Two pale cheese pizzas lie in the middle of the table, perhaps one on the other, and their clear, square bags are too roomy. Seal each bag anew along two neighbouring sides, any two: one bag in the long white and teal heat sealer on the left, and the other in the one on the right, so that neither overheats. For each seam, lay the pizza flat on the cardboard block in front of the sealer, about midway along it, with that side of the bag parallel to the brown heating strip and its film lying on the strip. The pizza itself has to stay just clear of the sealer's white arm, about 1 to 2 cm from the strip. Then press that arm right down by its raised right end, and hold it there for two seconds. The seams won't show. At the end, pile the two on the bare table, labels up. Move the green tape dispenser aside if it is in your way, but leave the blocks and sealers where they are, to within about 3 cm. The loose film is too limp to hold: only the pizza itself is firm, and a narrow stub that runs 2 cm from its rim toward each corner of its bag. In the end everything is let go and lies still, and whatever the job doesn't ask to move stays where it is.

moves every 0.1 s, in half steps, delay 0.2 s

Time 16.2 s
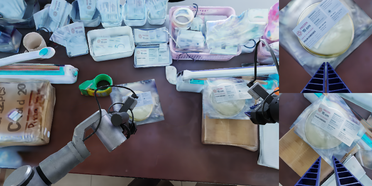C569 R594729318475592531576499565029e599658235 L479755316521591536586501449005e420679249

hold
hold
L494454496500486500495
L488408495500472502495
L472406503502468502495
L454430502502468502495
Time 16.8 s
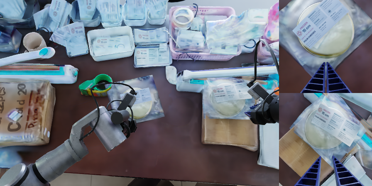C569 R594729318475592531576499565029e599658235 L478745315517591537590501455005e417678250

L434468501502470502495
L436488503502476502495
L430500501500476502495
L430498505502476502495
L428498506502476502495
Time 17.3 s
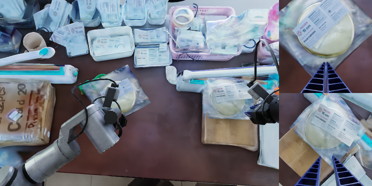C569 R594729318475592531576499565029e599658235 L465734315506591541598503480005e412676249

L430498505502476502495
L430498507502474502495
L430500507500474502495
L430500507500476502495
L428500508500474502495
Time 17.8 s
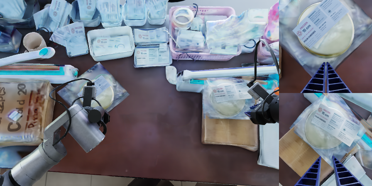C569 R594729318475592531576499565029e599658235 L448734317495591542600504502005e405675245

L426500508502474502495
L426500510502474504495
L428500512500476502495
L430500511500476502495e480484499
L426500512502474502495
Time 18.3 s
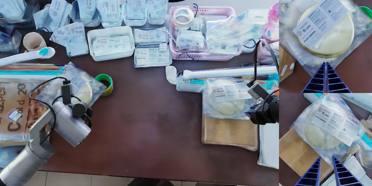C569 R594729318475592531576499565029e599658235 L430734319485590540597506523005e401674242

L431500513502476502495
L433500513500476502495
L431500513500476502495
L431498515502476502495
L429498518502476502495
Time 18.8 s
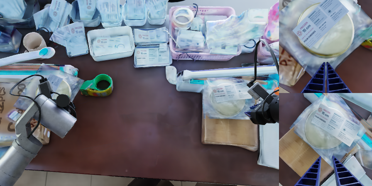C569 R594729318475592531576499565029e599658235 L413734321475590536590508544005e398671242

L429498518502476502495
L429498518502476502495
L429498518502476502495
L431498519502476502495
L444504533500480502495
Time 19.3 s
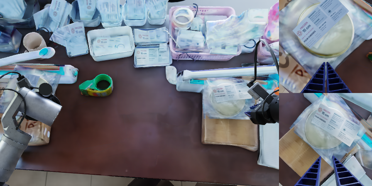C569 R594729318475592531576499565029e599658235 L396735325467589530579508561005e397669245

L458512546500486502495
L484522535500494500495
L495530516
L500520506500500500525
L500504502500500500525
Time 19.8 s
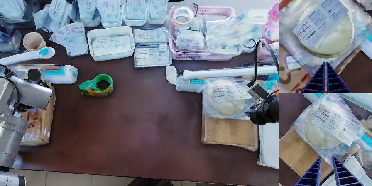C569 R594729318475592531576499565029e599658235 L385738332462589527570509571005e402666252

L500502500500500500519
hold
hold
hold
hold
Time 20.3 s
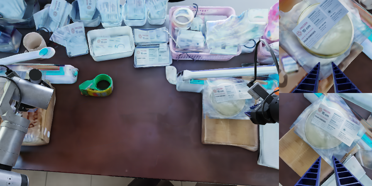C569 R594729318475592531576499565029e599658235 L385740333462589527570509571029e403666252

hold
hold
L500452500
L500402498
L496422506
L502474506
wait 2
R509488512504514500500 L513480519504508502500
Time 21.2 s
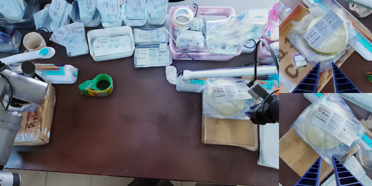C569 R594729318475592531576499565029e600658235 L385727333462589527570509571029e400663253

R515476525510530502500 L522460539508514502500
R511482519508520502500 L518464535508512502500
R511484517508520500471 L516464533508512502470
R517478525512530499471 L520456541508516502470
R509482520510520500485 L518462535508512502484
R509484518508520502500 L516464535508512502500
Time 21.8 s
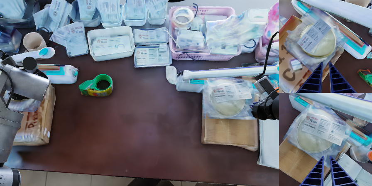C569 R597724323482589542588496547008e601658233 L389720341464586535577506563008e400661254

R515478525510528502500 L520458541508516502500
R509482520508520502500 L514462535508512502500
R509482520508520502500 L514466533506510502500
R515478527512530501500 L518460541508516502500
R516472533514534501500 L525458551510516502500
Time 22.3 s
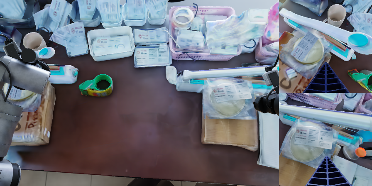C569 R601719329491585551596493528000e601659231 L394711350468583545584503554000e402657257

R514474531514534501500 L520470545508512502500
R514470533514534501500 L520480545506512502500
R512468533514534501500 L518486543506510502500
R512472533514534501500 L516498541506508500500
R512476533514534501500 L516504541506508500500
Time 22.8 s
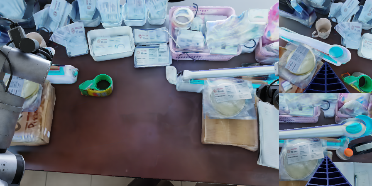C569 R606712337509579561600493495000e599660232 L399703361473580554590501543000e405653262

R514480539514534501500 L515518527502506500500
R516482543512534501500 L517528515
R518492549512534503500 L514540505
R521498553514534503500 L516542503
R522524539508524502500 L514546499
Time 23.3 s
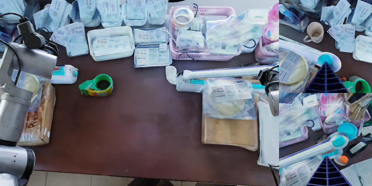C569 R612706347529570565593496462000e593662239 L404707368476578558592500538000e411653265

R521542525504514500500 L514548499
R522560507502508500500 L510548498
R520566499 L510548498
R520574493 L508550498
R518576491 L508550498
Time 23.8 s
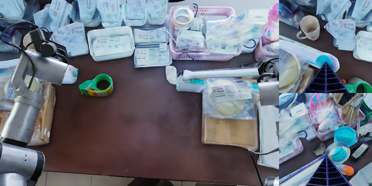C569 R618713355539566564585500448000e586663247 L408718369476578558592500538000e416656265

R512572493 L504546498
R508562494 L502536498
R506548496 L502528498
R504538498 L502526500
R502532498 L502526500
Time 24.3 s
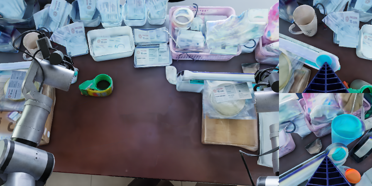C569 R622729354539566564585500448000e582665248 L410729369476578558592500538000e421658266

R500528498 L502522500
R500524498 L500518500
R500518498 L500514500e510504500
R498514498 L500510498e506504500
R496514498 L502510498e502506498
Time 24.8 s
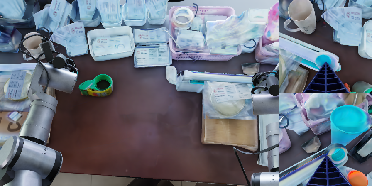C569 R623736354539566564585500448000e579664250 L410735369476578558592501538000e426658267

R496514498 L500510498
R496514496 L502510498e504502500
R496514496 L500508500
R496512498 L500508498e500504498
R496510496 L500506496e494508494
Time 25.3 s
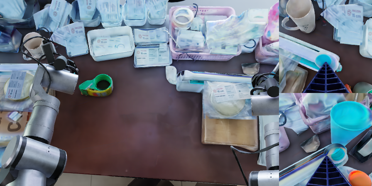C569 R623737354539566564585500448000e578664251 L410737369476578558592500538000e429657268

R496508494 L500506494e490512493
R496508494 L500506494e490512493
R498508494 L500506494
R500508494 L498506494
R500508496 L498506494
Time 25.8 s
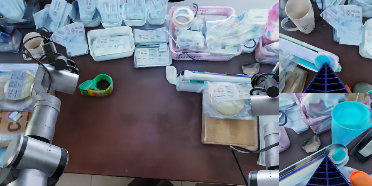C569 R622738354539566564585500448000e578664251 L411737369476578558593500538000e430657268

R500508496 L498506496
R498508494 L498506496
R498508494 L498506494e488512493
R498508494 L498506494e486514491
R500508494 L500506494e488512493
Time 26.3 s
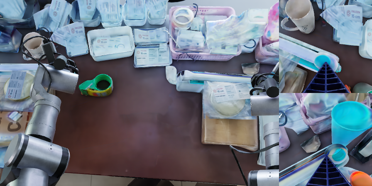C569 R622738354539566564585500448000e577664251 L411737369476578558592500538000e430656269

R500508494 L498506494e490510494
R500508494 L498506494e492510494
R498508494 L498506494e492510494
R498508494 L498506494e492510494
R500508494 L498506494
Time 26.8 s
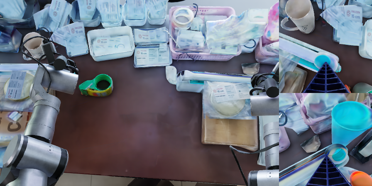C569 R622738354539566564585500448000e578664251 L411737369476578558592499538000e429657268

R500508494 L498506494
R500508494 L498506494
R500508494 L498506494
R500508494 L498506494
R500508494 L498506494
R500508494 L498506494
R500508494 L498506494
R500508494 L498506494
R500508494 L498506494
R500508494 L498506494
R500508494 L498506494
R500508494 L498506494
R500508494 L498506494
R500508494 L498506494
R500508494 L498506494
R500508494 L498506494
R500508494 L498506494
R494462496 L494470496
R490416498 L490436496
R481380511500502502500 L487406511
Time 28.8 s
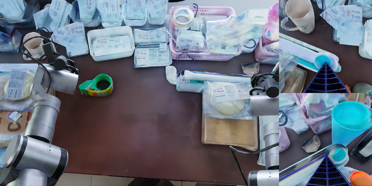C569 R622737353539567563585500448000e578664251 L410737368476578557592500539000e428657268

R473376515498504504500 L493400516504500500500
R464384510494508506500 L485404511502496500500
R460388504494510508500 L483404511500494500500
R459430484494508508500 L478408509500492500500
R462470466496506506500 L478414505500492498500
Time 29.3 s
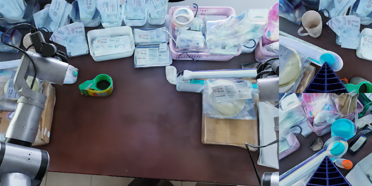C569 R616713351540573556582499443000e584661249 L406718367474580554591501541000e418656266

R477494473 L486444505
R473498477498504502530 L483468489500496500500
R462502466494508504530 L478482469498494500500
R448512467494506506521 L470486463498492500530
R447518473496506504500 L476494465500494500530
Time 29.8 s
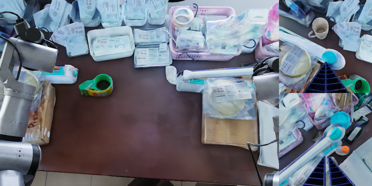C569 R608709343540578549578500437017e585662248 L401706364471582550588502547000e414651267

R445524473494506504500 L480504465498492500521
R443524475494506504500 L480510465498492500505
R445522477496506504500 L482516469498492498500
R445524477494504506500 L480520469498490498500
R445524475494506506500 L485524471498490500500
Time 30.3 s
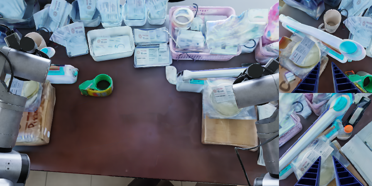C569 R594715335539582541573499432029e581667247 L395709353468584544584504554029e407656261

R445524477494506504500 L485524471496492500500
R445526477494506504500 L482530467496490500500
R447524475496506506500 L480534463496488498500
R449522476496504506500 L480534463496490500500
R457518482496504504500 L483524473498492500500
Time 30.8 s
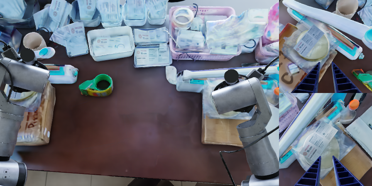C569 R580723327537587533569498427029e575671247 L391718344466587536579506561030e404661257

R465512488496504502500 L485518481498492500500
R482506495e502494504 L492504492
R486504499e506494504 L494504494
R488502499500502500500 L494506494502498500500
R482502497 L492506492500496500500
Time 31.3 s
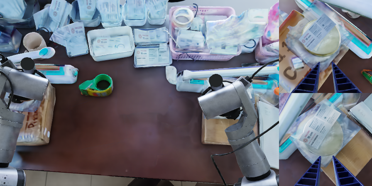C569 R572728322536589528566497425029e571674247 L387725336464588530574508566030e402664253

R486502499 L494500498
R488500501502500502500 L496500498502498500500
R488502499 L496500500
R490500500500502502500e508490506 L496498502502498500500
R490500500e508488508 L496498502
